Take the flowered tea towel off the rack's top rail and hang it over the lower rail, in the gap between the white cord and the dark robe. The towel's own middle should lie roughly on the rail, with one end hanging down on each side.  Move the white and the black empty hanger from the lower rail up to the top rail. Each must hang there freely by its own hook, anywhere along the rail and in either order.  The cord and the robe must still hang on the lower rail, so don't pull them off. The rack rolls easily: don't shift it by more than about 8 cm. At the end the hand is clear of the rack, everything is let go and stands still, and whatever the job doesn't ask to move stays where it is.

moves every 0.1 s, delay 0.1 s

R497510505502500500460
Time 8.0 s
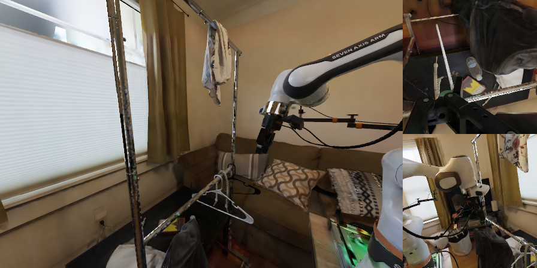C511 R563550378472596494436476427089e659465294

R495521510503499501460
R490541520507498502460
R486559528510497502463
R484573535511496502472
R483581538512496502481
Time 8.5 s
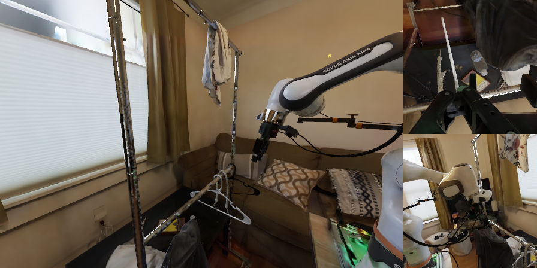C511 R560561384470595501437481425054e654462299

R482584541512496503490
R481585543513496502500
R483585545514496501500
R484584547515496499500
R486572547515497498500e360523531
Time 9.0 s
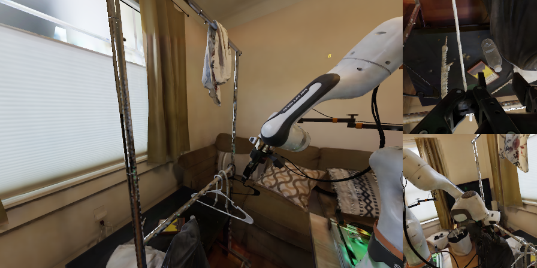C511 R553590394463592511441486420039e633457319

R486554545514497499500e380524517
R484555547516497500500e380533514
R483552543516497500500e391536512
R483550539514496500500e402538511
R483541532511496500500e423533509
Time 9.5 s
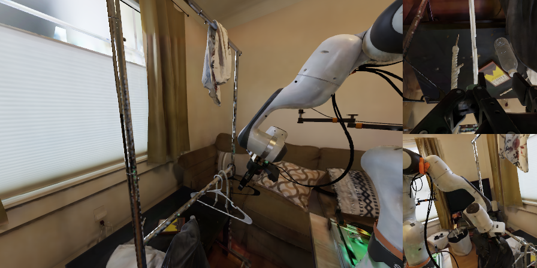C511 R551604402462591518442492419039e607461326

R486529527509497499500e444526507
R490516522506498498500
R492505516504498499500
R493498511503499501500
R494496508502499502500
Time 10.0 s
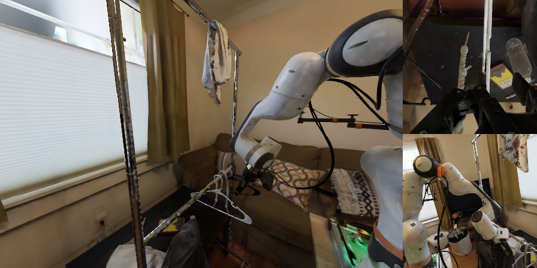C511 R549614407464590524443499418039e590468328

R496496506
R497496505
R499498504
R500499503
hold
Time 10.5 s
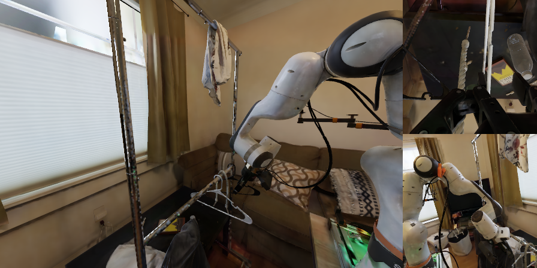C511 R547613409463589525444500417039e590469328

hold
hold
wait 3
R496509502500499500492
R491518504500499500492
R486532508500499499494
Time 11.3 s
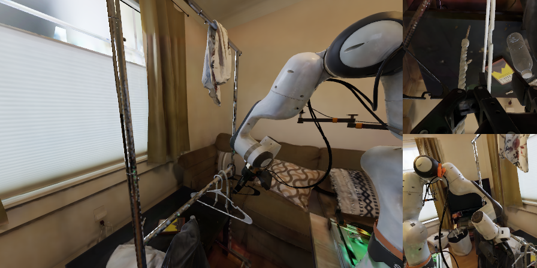C511 R547613409461589525444499417035e588470328

R482544511
R482548512500498497500
R484547512500498497500
R486543512501499497500
R488537511
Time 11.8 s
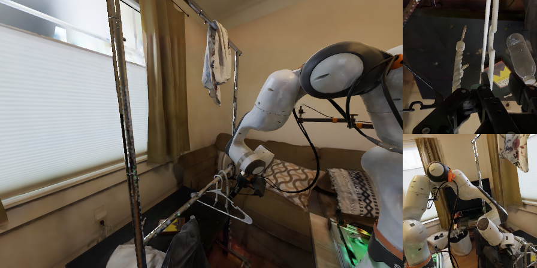C511 R541625412460589523446498416031e577478331

R491528509
R493520506
R496512504
R497507502
R498504500500500499469
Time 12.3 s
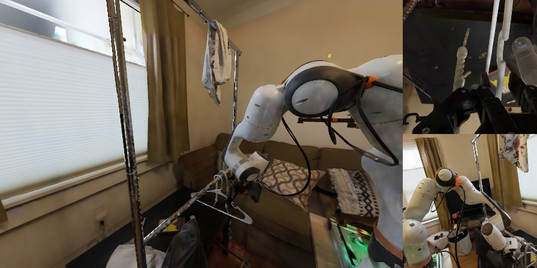C511 R538633415462589524446500416031e569487332

R499503499499501499469
R499503498499501499471
R500503498499501499480
R501503498499501499489
R501503498500501499493
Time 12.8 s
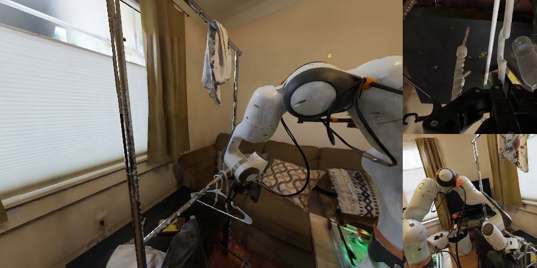C511 R537634415461589524446500416007e569487333

R502502498500500499493
R502502498500500499493
R502502498
R502502498
R502502499
R502502499
R502502499
R502502499
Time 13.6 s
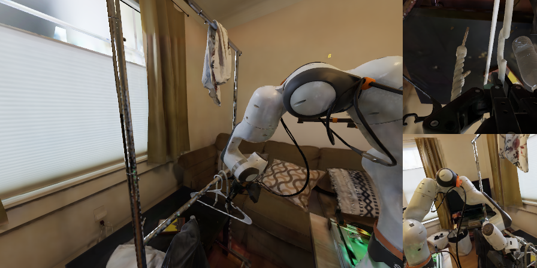C511 R537634415461589524446500416007e569487333

R502501499
R502501499
R502501499
R502501499
R502501499
R502501499
R502501499
R502501499
R502501499
R502501499
hold
R501490499
R501479498
R500466497499501500494
R498453496
R505449488498501501493
R512448481498501501493
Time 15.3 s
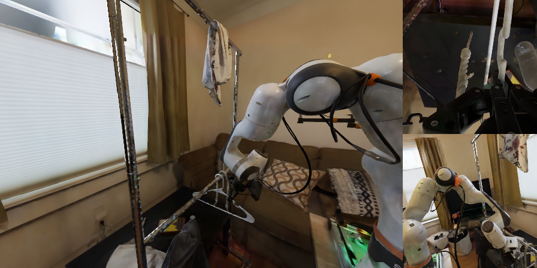C511 R540631415466591524446502416007e571484332

R524454472497501500493
R532460466495501499493
R536457463493500497493
R524461471494500499493
R520458474494500499493
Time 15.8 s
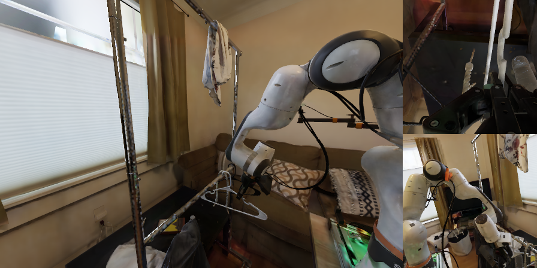C511 R553622407475595521445504417007e583473329

R512461478495500500493
R521451473492501496493
R529442466489501492493
R538431458486502489493e668465492
R548421449484502485493e683473482
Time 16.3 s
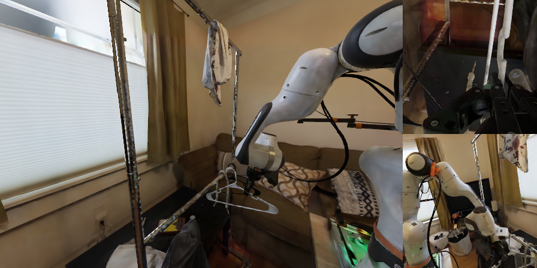C511 R560613403483597516446505416007e598464326

R555405444483503484493e694482470
R566387444484503481493e698493457
R571366456489504481493e694504446
R573348471496505482493e682514438
R569337488502507486493e659523435
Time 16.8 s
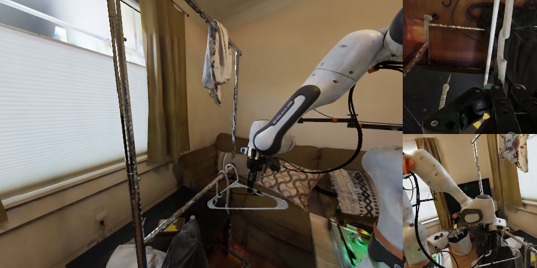C511 R561597389492600495451492413007e627459324

R558337500506508491493e627528440
R538352497506508497493
R518377489504506500493
R493407474503504501493
R474426463503504501493
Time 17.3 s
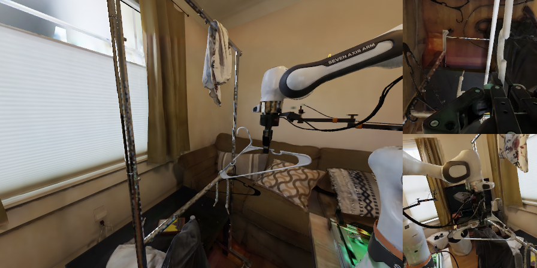C511 R573546386498600500446499416007e664464308

R457442451503504503493
R448450444502504504493
R447450445503504506493
R447447448503504508493
R448438459505504510493
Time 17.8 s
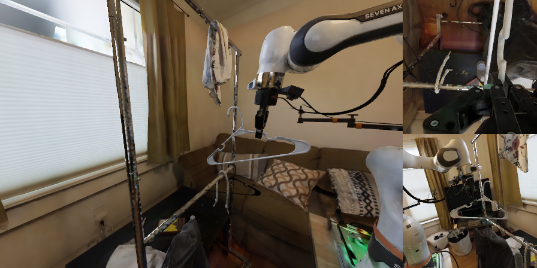C511 R553526368492599508445502417007e665465306

R448432467506504512493
R448424479507503514493
R448419488508503516493
R450415497509503517493e479491497
R452412502510503518493e477491497
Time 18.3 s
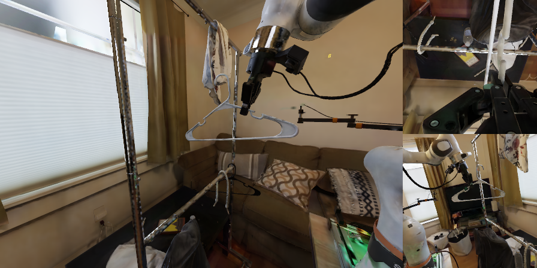C511 R533502355474595519444502417007e662464305

R454410506510503517493
R456410510511503517493
R461408513510503515493
R464406515510504513493
R472404517507504509493
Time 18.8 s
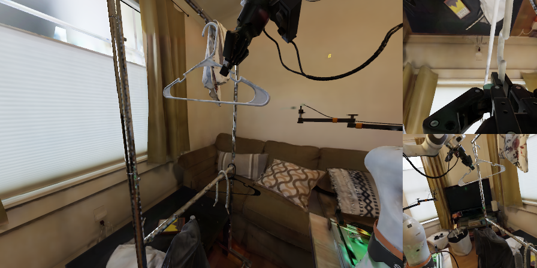C511 R515471353453583530445499417007e654461305

R478402518505504506493
R487411519502504502493
R493420518501504499493
R497437517501503497493
R499450515501503497493
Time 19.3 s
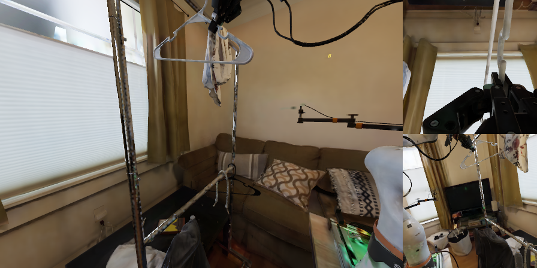C511 R507441355446577535444498417007e640458308

R501467513501503497493
R504479512500502497493
R508486511501502497493
R511490510501502497493
R512491509501502497493
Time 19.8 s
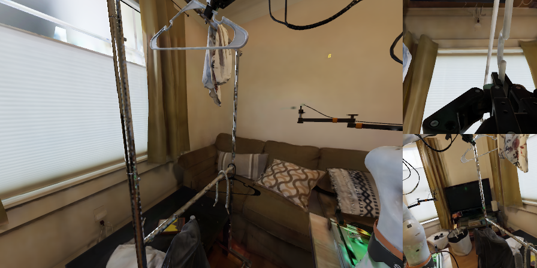C511 R504433357447577535444498417007e630457310

R513492508501502498493
R511493507
R508495505
R504499503
hold
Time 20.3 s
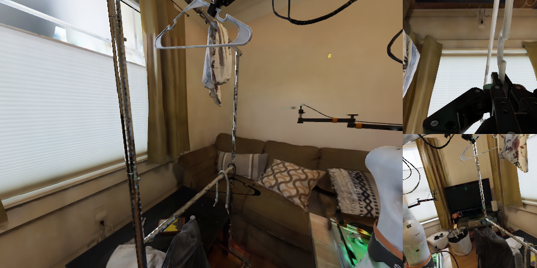C511 R507430359448578536442500418007e629457311

R499502501
hold
hold
hold
hold
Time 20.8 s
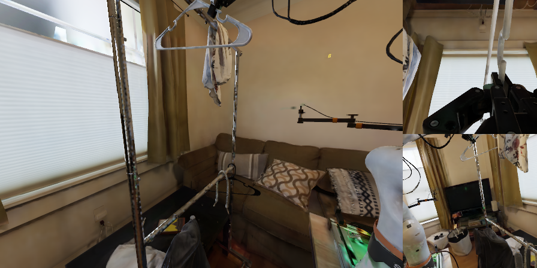C511 R507431359449578537442500418007e629457311

hold
R492499507
R484499514
R474499521
R466499526
R466499523
R468498519
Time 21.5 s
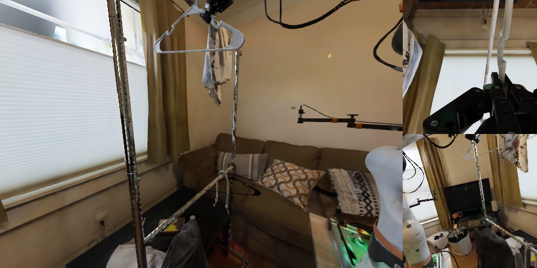C511 R502431365450578537441501419007e623457313

R474499513498499501493
R479501508
R488508502497498500493
R495514497496498499493
R503517492494498496493
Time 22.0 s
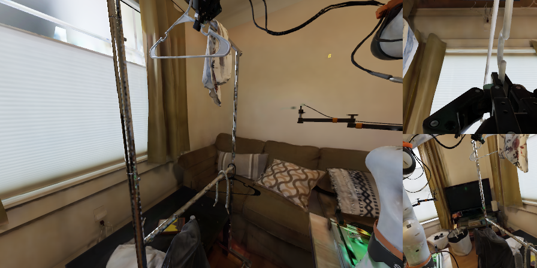C511 R495434370452579538441502419007e615458316

R509519489493498494493
R512519487492499493493
R512516487492499493493
R508510489493499496493
R503505491495498498493
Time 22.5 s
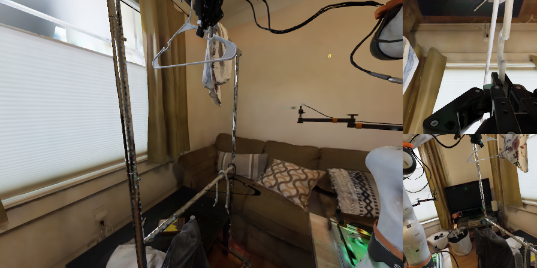C511 R499440368458585533441503419007e615458316

R500502494496498500493
R499501495497499500493
R499501496497499500493
R498501496497499501493
R498500497
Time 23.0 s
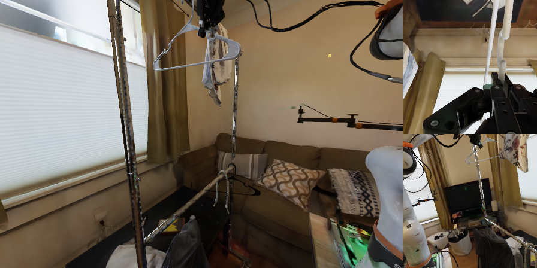C511 R499440367459586531441502419007e615458316

hold
hold
hold
hold
hold
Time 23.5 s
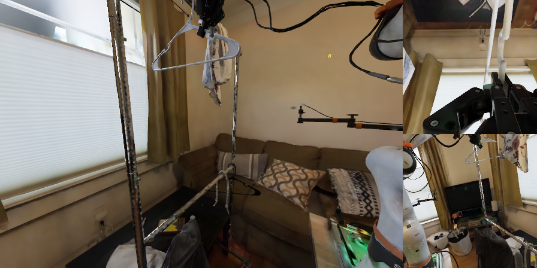C511 R499440366458586529442500419007e614458316

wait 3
R500500500500500500533
R500500500500500500533
R500500500500500500532
R500500500500500500523
R500500500500500500514
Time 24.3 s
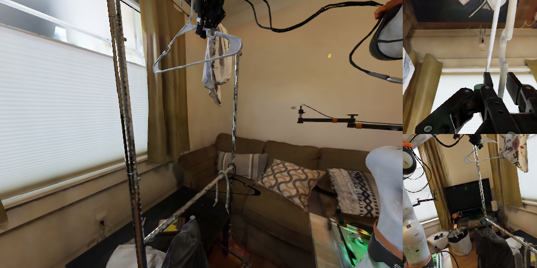C511 R499440366458586529442500419030e614458316

R500500500500500500506
hold
hold
hold
hold
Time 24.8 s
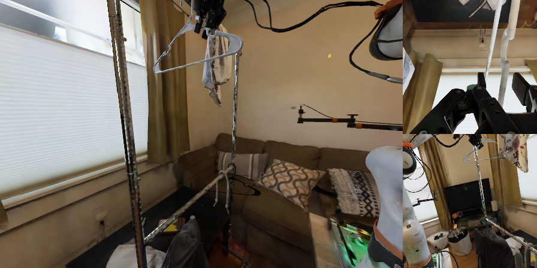C511 R499440366458586529442500419040e614458316

hold
hold
hold
hold
hold
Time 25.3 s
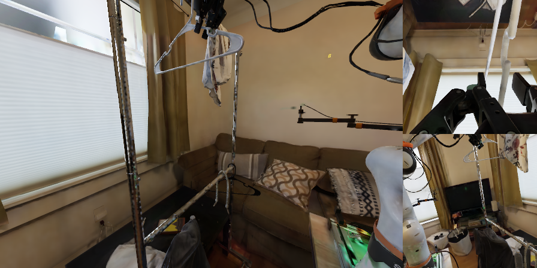C511 R499440366458586529442500419040e614458316

hold
hold
hold
hold
hold
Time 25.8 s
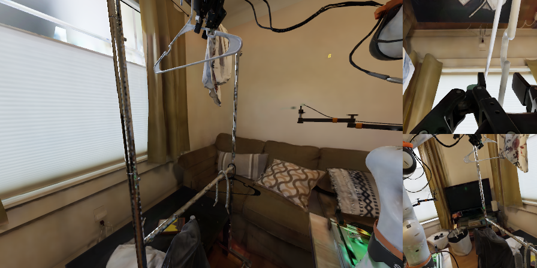C511 R499440366458586529442500419040e614458316

hold
hold
hold
hold
R504491497501500501500
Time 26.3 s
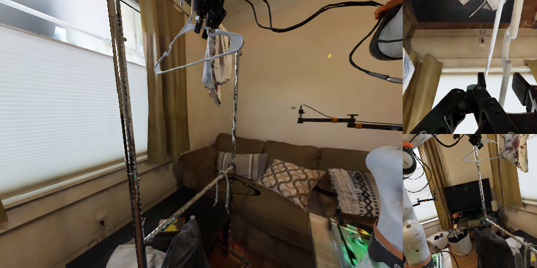C511 R499440366458586529442500419040e615458316

R509481494503500503500
R524472494505498507536
R539467495507496510536
R556477504509493513533
R552491507508493511525
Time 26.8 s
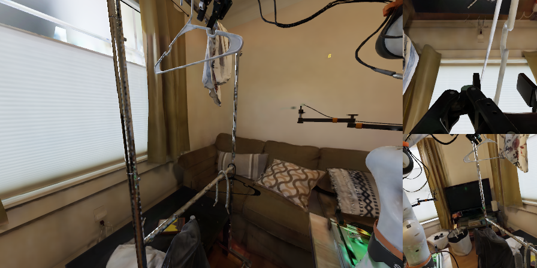C511 R504431366452582532444499417055e620458315

R564509514508491513516
R569520522508487515508
R577526529509484519500
R579530537508481521500
R575533539507478524500
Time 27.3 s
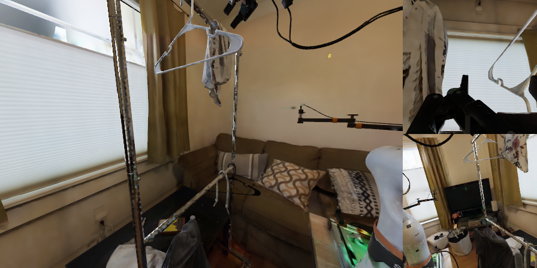C511 R526426378433567534455500411076e649460310

R563533543505475525500
R552532546504472526500
R542528547504472526500
R535523547504472526500e553553566
R527518538503475523500e540550564
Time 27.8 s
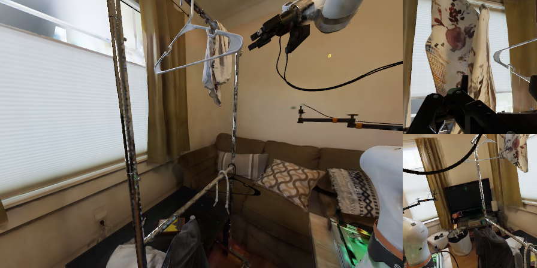C511 R552432403410541516481497402076e678474320

R522512532503477521500
R514507520503482517500
R509502512502485513500
R502501501501490508500
R497500494501493504500
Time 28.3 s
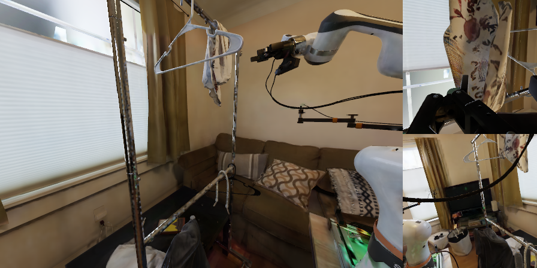C511 R562436419402520498502499400076e687487338

R494502490500495501500
R493503490500495500500
R493504489500495500500
R493504490500496500500
R494503491500496500500
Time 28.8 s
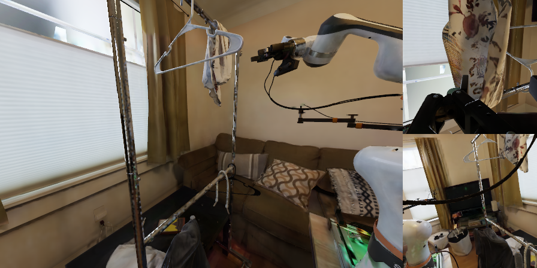C511 R562436418402517495505500400076e688489340

R496502494
R499502496
R501501498
R502502500
R501502501
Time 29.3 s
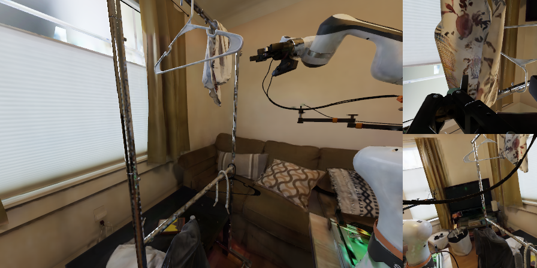C511 R561436416402517492509500400076e688490342

R500502501
R499503501
R499503501
R499503501
R499502501
R500502501
R500501501
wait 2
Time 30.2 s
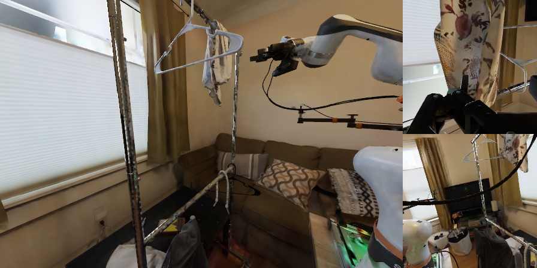C511 R561436416402517491509500400076e688490342

hold
R489501499
R479501497
R458502494
R440501492
R432501492
R431501492
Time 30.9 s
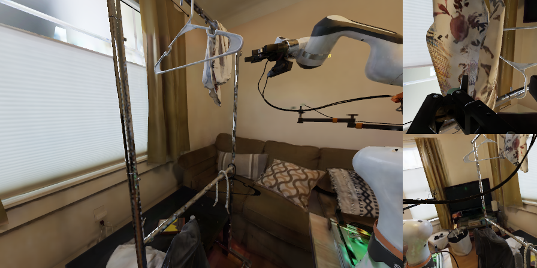C511 R551438413402518490510501401076e685489344

R439501497499503500500
R447502500498503500500
R456501503497503501500
R462501504497503501500
R472499505497503502500
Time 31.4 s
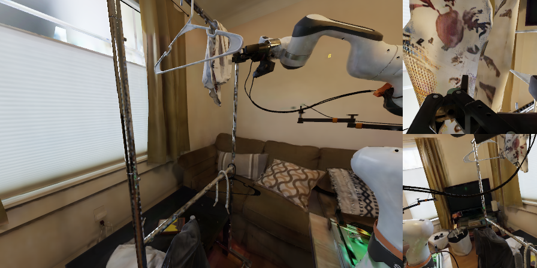C511 R530441410402519490510502401076e677483349

R480497505497503502500
R488495505497502502500
R492495505497502502500
R494494505497502502460
R495494505498502502460
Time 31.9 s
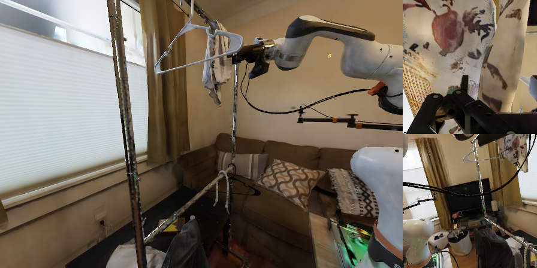C511 R525442410402519491510502400075e673482350

R494494505498502502460
R494494505498502502460
R495495504498502501460
R496496503499501501460
R498497502500501500463
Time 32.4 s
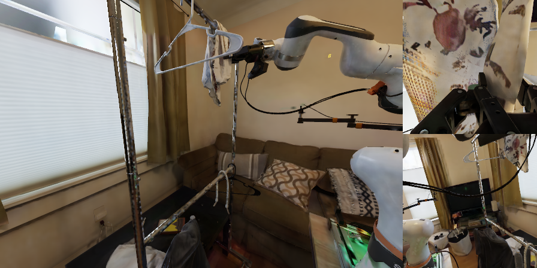C511 R524441410402517492508500400036e673481350

R500497502500500500465
R501497502500500500465
R501497501500500500465
hold
hold
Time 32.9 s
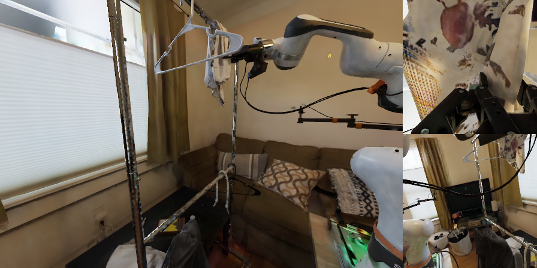C511 R523440411402517493507500400035e672480350

hold
hold
hold
hold
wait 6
R505490496
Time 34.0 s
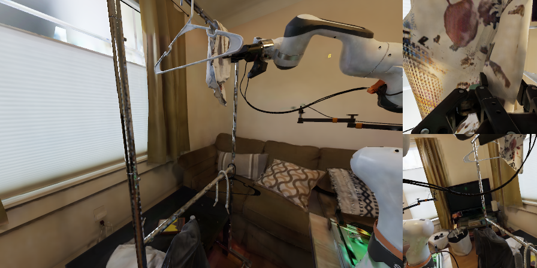C511 R523440411402517493508500400035e672480350

R509479493
R515459489
R520443485
R521432486501502501490
R519428489503502501490
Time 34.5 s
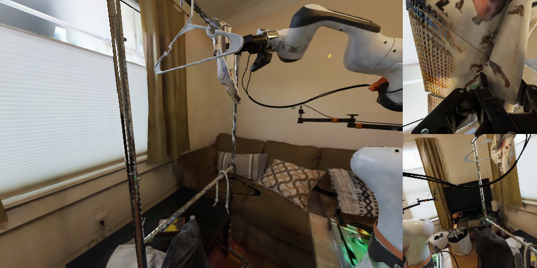C511 R528429407402516490510499401035e671479349

R513428494504503502490
R507427498505503504490
R502425500505503505490
R499424500506502506490
R502422498508502510490
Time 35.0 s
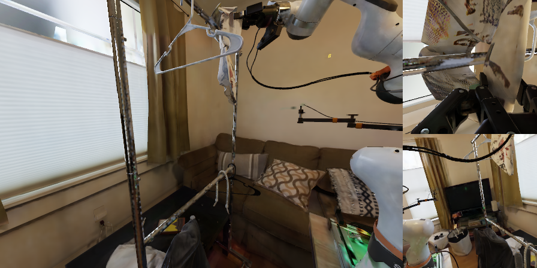C511 R533402404401511491509505401035e664474347

R506418496510502513490
R517420488512502516490
R526421482514502519490
R540434472512502516490
R550449463509502512490
